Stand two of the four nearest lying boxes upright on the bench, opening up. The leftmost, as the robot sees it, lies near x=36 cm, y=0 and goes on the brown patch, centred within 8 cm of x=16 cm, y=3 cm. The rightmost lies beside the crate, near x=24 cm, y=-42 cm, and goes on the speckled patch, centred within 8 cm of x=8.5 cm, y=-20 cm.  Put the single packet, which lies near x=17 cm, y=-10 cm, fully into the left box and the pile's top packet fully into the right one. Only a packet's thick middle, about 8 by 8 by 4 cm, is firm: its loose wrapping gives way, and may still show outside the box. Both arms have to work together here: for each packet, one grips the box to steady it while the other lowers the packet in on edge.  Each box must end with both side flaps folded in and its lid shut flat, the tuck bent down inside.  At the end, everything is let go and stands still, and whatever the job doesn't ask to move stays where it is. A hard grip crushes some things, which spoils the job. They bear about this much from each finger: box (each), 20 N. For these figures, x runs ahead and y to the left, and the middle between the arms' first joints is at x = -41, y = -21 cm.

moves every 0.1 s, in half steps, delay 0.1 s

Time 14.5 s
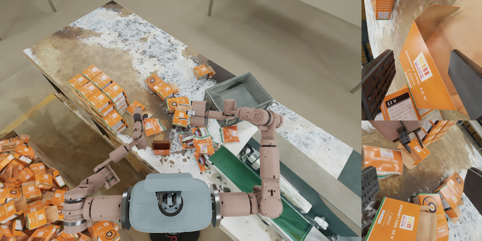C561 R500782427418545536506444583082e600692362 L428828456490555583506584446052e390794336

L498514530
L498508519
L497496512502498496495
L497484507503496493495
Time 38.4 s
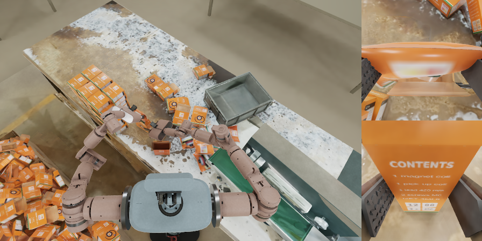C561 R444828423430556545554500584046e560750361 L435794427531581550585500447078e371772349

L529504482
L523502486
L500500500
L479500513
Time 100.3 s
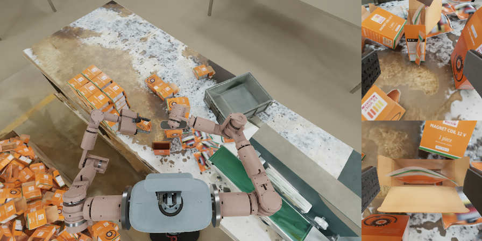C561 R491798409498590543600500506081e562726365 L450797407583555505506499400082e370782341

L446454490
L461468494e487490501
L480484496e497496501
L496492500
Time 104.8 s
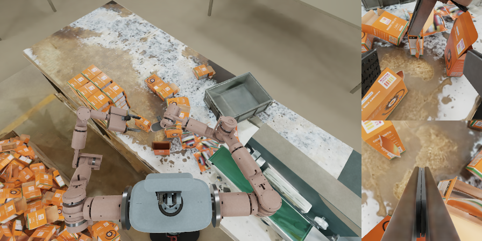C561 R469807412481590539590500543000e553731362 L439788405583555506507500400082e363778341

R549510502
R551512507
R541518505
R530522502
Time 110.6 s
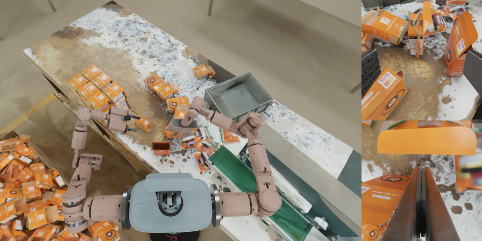C561 R494804396473596512596526505000e583733369 L439788405583555506507500400082e363778341

R498518551
R496514559e477492499
R494514554e475490498
R495516548
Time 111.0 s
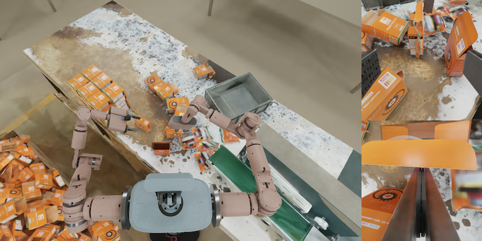C561 R494808407474596512596526506000e580734369 L439788405583555506507500400082e363778341

R496522540
R498522525
R497522516
R497516507
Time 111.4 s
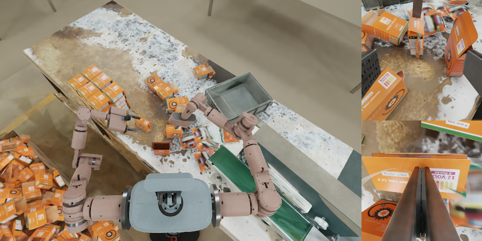C561 R494813414474596512597525506000e576735368 L439788405583555506507500400082e363778341

R497510501
R500502500
hold
hold
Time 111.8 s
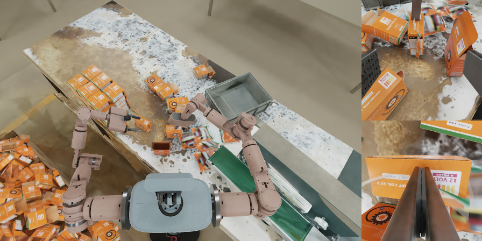C561 R494814414474596512597526505000e575736368 L439788405583555506507500400082e363778341

hold
R500502500
R500504500
R500506500
R500506500
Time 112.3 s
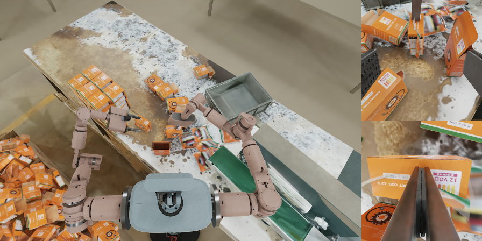C561 R494814414474596512596526506000e575736368 L439788405583555506507500400082e363778341

R500500500
R500500500
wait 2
R499468497500500500540
R500438496500500500540
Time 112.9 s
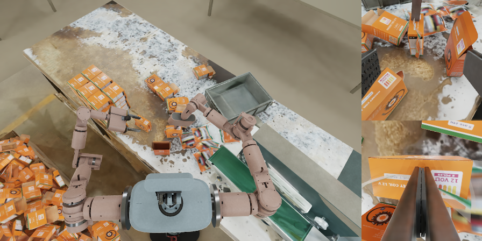C561 R494814414474596511596526505010e576735368 L439788405583555506507500400082e363778341

R500416489500500500540
R501404483500500500540
R501424487502500501529
R499450493502500501509
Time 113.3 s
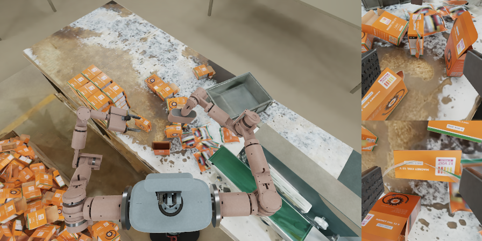C561 R494796411474596512597526505080e576727369 L439788405583555506507500400082e363778341

R500476496
R501492498
hold
hold
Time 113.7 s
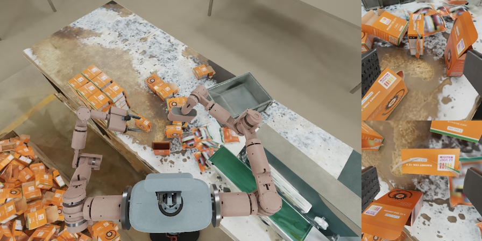C561 R494793411474596512597525505081e577724369 L439788405583555506507500400082e363778341

hold
hold
hold
hold
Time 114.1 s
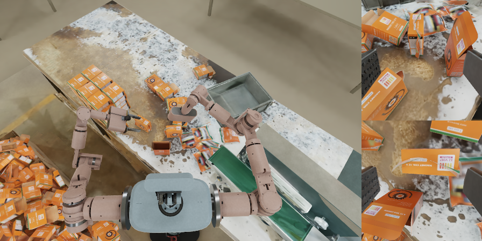C561 R494793411474596512597525505081e577724369 L439788405583555506507500400082e363778341

hold
hold
hold
hold
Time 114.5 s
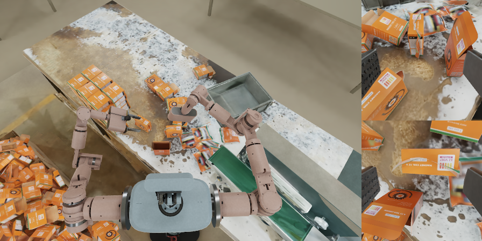C561 R494793411474596512597525505081e577724369 L439788405583555506507500400082e363778341

hold
hold
hold
hold
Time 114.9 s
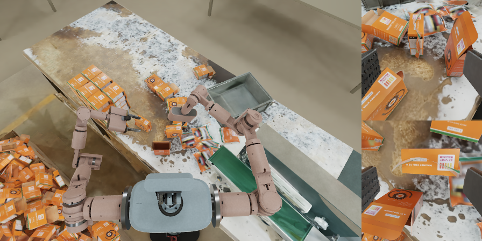C561 R494793411474596512597525505081e577724369 L439788405583555506507500400082e363778341

done
